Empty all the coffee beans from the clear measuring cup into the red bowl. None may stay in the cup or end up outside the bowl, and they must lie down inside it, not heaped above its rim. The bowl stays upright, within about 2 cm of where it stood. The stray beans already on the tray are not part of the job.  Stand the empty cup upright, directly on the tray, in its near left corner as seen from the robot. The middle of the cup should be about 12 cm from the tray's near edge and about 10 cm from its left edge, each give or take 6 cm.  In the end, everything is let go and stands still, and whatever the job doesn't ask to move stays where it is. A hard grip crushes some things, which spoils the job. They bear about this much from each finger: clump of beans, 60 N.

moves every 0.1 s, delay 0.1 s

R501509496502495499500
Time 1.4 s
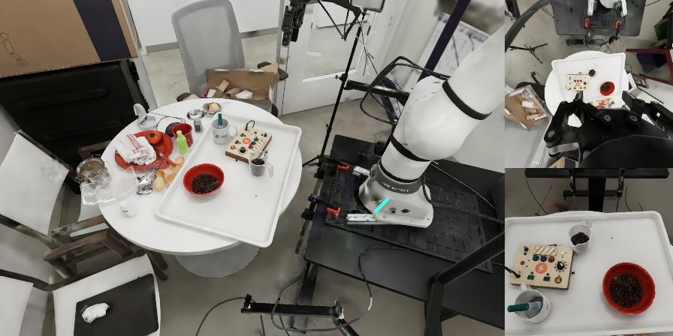C548 R530590452489598482463479409087e624514381

R501519491503491499500
R502537483507481498500
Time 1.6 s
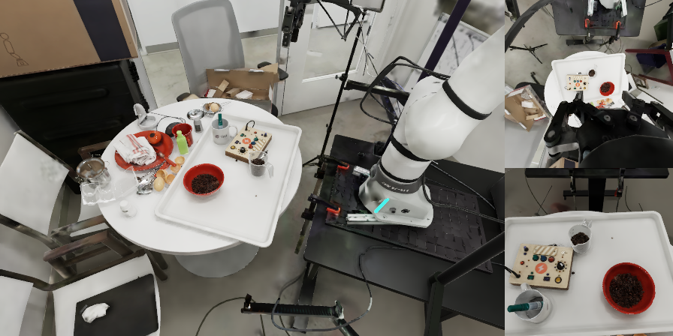C548 R530591451490598481464479409087e624514381

R502552477511473498500
R503563471514466497500
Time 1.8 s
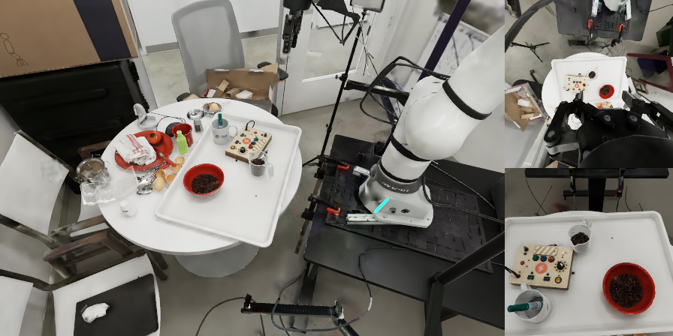C548 R530596449493598483472482406087e624514381

R505568467515462498500
R506567466516459498494
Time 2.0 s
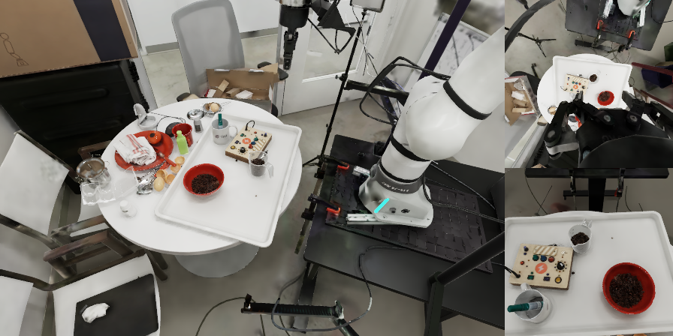C548 R530606445498599488488488401087e624514381

R507565467515458498494
R506561470515458499494
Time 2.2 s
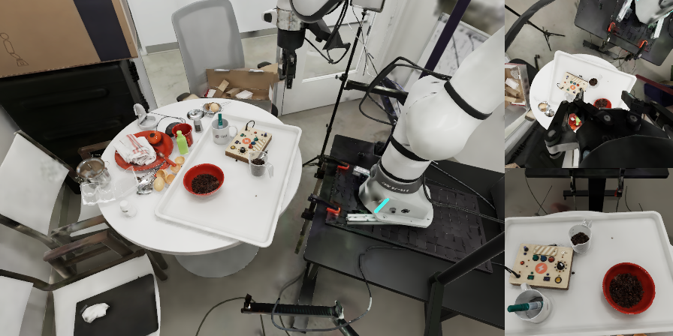C548 R531617441502600496508496400083e625514380

R504559472515458499500
R503556474515458499500
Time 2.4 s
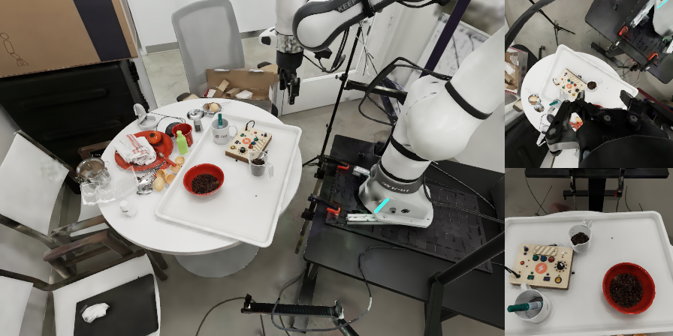C548 R531627436504600504528503404080e624514380

R502555476515458498500
R500554478514458497500
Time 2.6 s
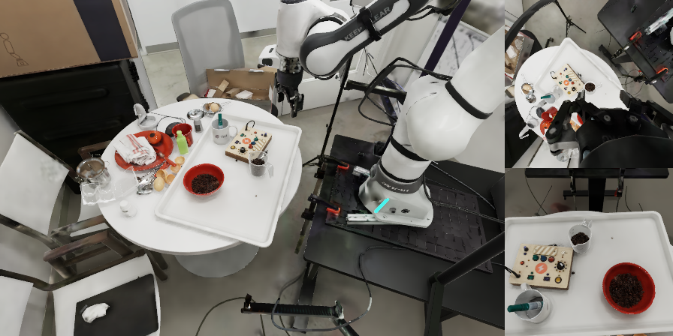C548 R532636433504599513548509413080e624513380

R498554480514458497500
R497552483513458496495
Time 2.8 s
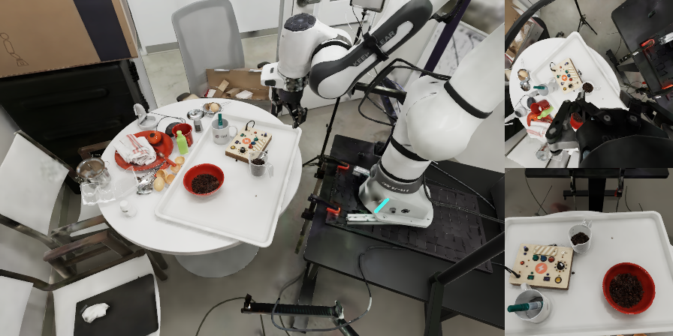C548 R532644429502598521565515426080e621513380

R496551486513459496495
R496549488513461496494
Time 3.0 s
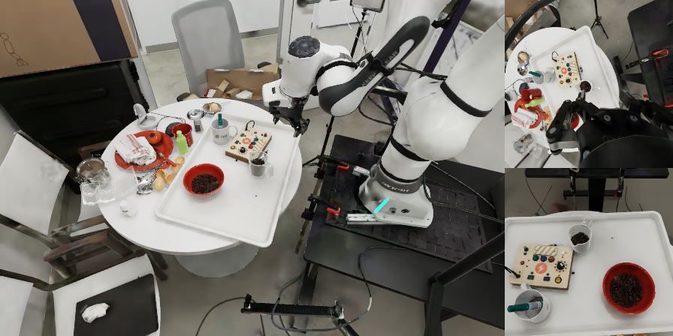C548 R532652426498596529581519444077e615512381

R494549488512462496500
R492547489512462496500
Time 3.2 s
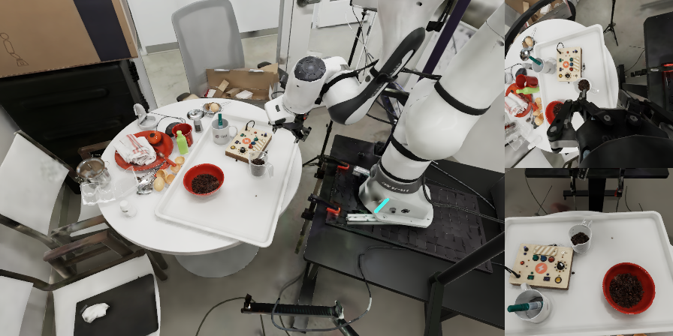C548 R532658425494593536591520463073e608512382

R489546490512460496500e435512528
R485545493512459496500e435515527
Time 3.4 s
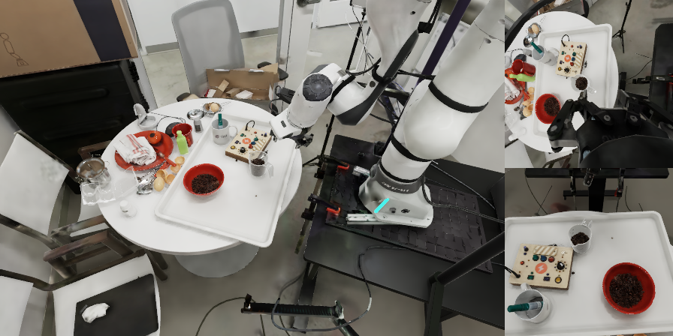C548 R533664423490591541596519482072e601513385

R483545494513458496500e436518525
R482543497513458496495
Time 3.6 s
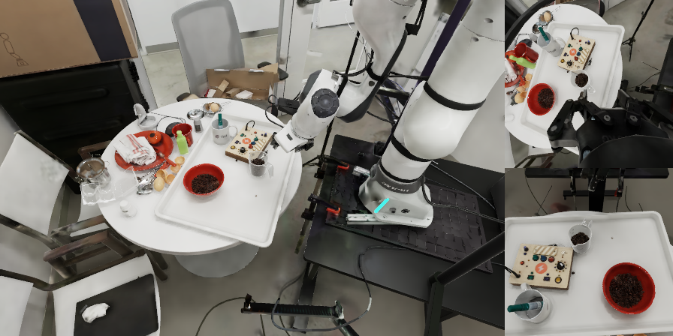C548 R533670422483588544598518503072e594514388

R480540497513459496495
R479535497512462497495
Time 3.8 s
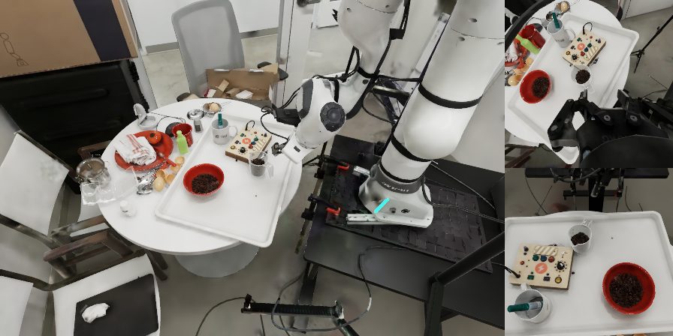C548 R532676422475585546595513527069e586517391

R480530498512465498500
R482524499510470498500
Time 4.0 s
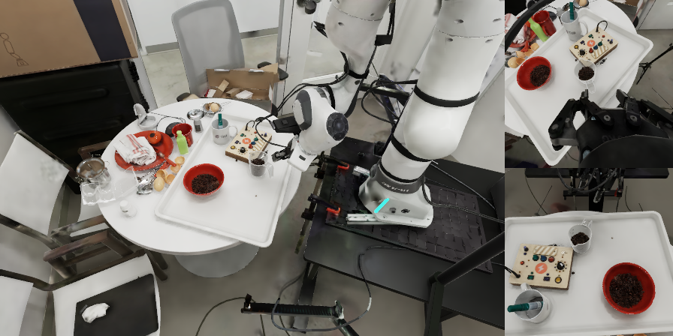C548 R531680422468583546588508546067e580519393

R484520499508474498500
R486514499506479499500
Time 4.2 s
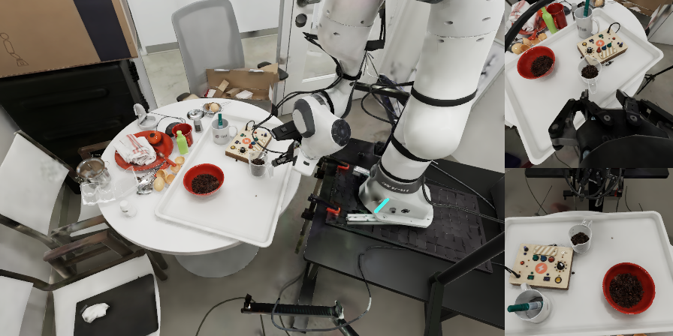C548 R529684422462581545580504559066e575522395

R488510500505483499500
R490506500504488500500
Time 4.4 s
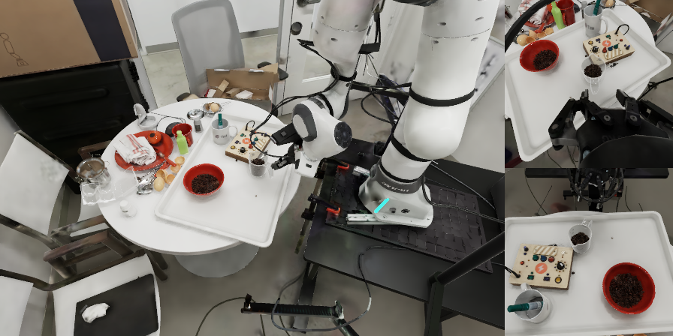C548 R528686422458580543574502567066e573523396

R492503501503493500500
R493501501502495500500
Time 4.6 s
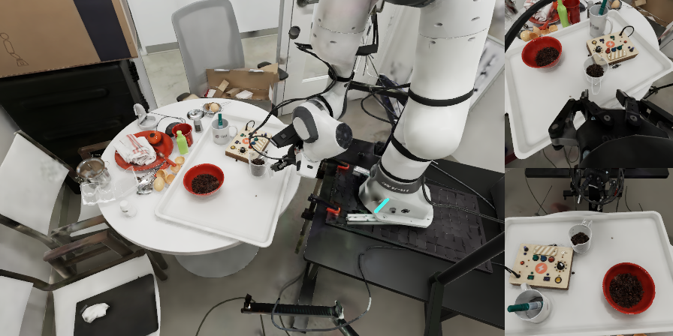C548 R528687422457579543571501571066e572524397

R494500500501497500500
R494500500
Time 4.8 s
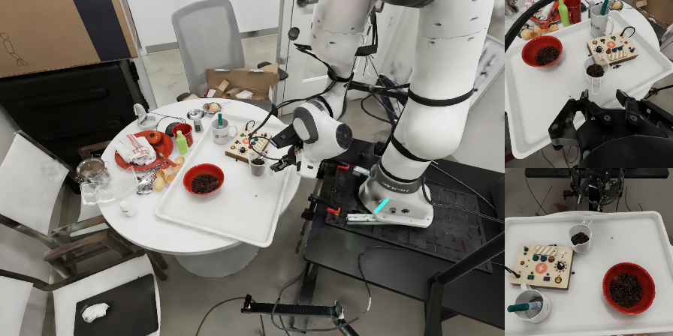C548 R527687422456579543570500572066e571524397

R494500500
R495500500
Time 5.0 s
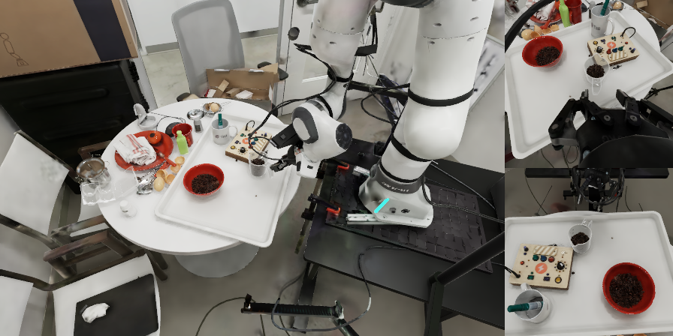C548 R527687422456579542569500572066e571524397

R497500500
hold
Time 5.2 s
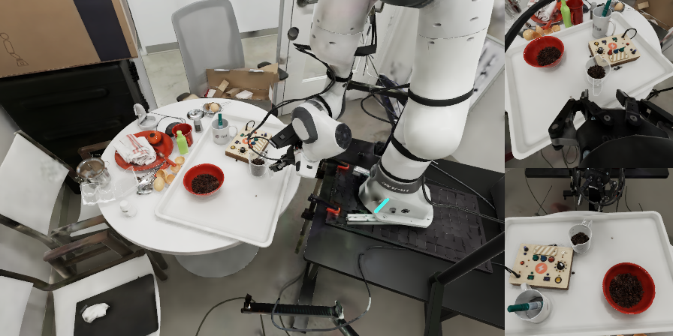C548 R526687422455579542569500573066e571524397

hold
hold
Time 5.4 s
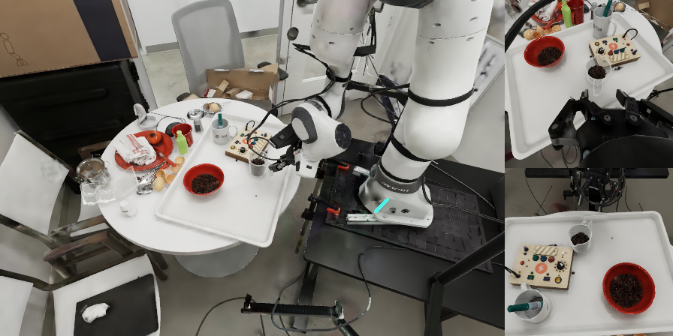C548 R526687422455579542568500573066e571525397

hold
R497506501
R493512502
R488521504500502500500
R485530505500503500500
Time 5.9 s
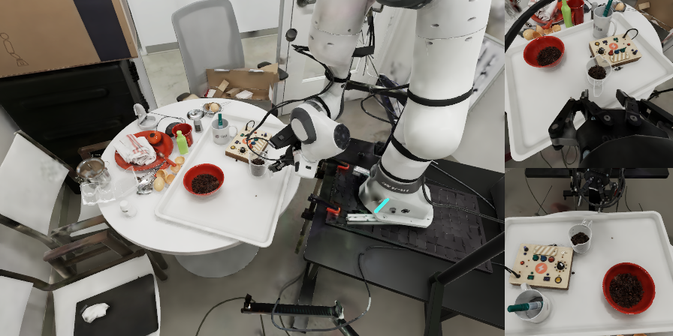C548 R525688423455579542568500573066e569526397

R485533505499503500492
R486534505499504500492
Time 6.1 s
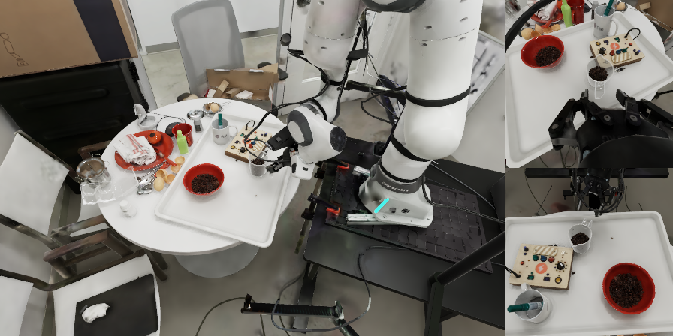C548 R523692424455578543568499573065e566528399

R489529504499504500493
R491524504498504500500e482521516
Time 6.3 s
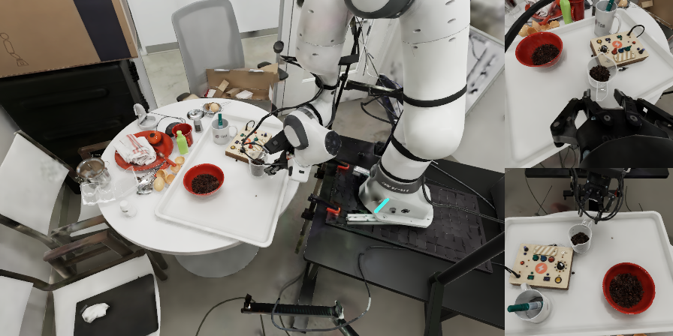C548 R521695425455578543568499573058e563531400

R495515502498504501486e490514512
R497508501498504501488
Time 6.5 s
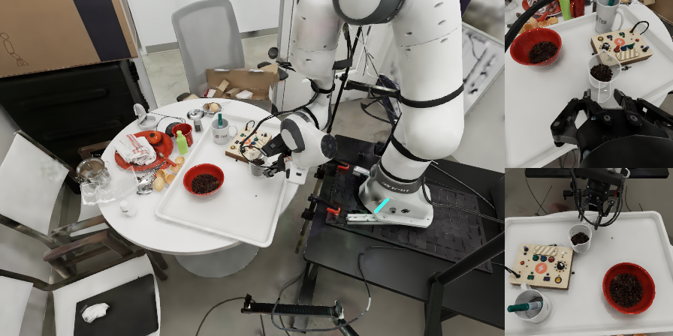C548 R519699425456579543568498573055e559535402

R500503502499504501491
R501500502499504501500
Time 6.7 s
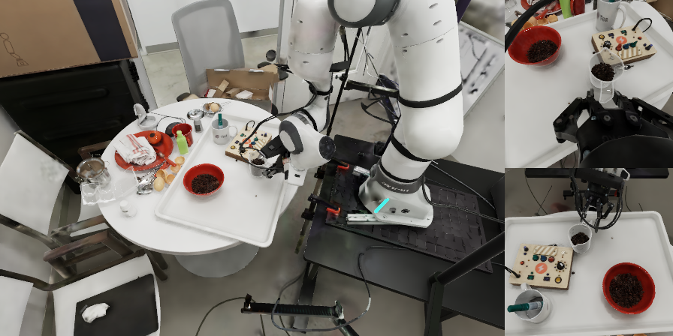C548 R519701425456579543568499573044e558536403

R501499502499503501500
R501499502499503501500
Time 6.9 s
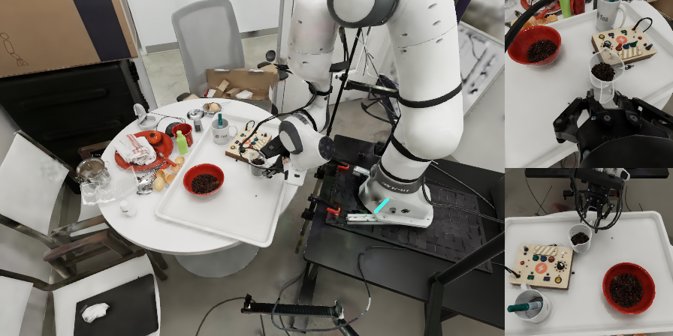C548 R519701425456579543568499573045e557537404

R501499502499503501500
R501499501500503501500
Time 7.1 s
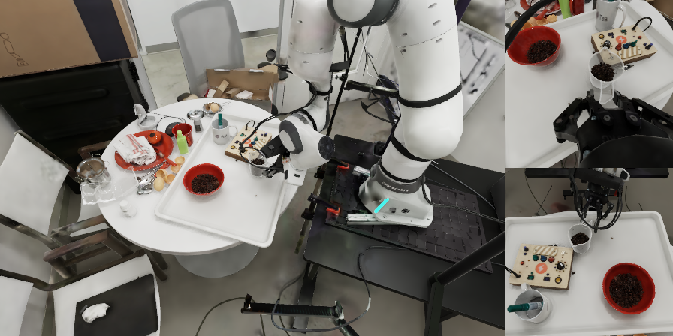C548 R519701425456579543569499573045e558537404

hold
hold
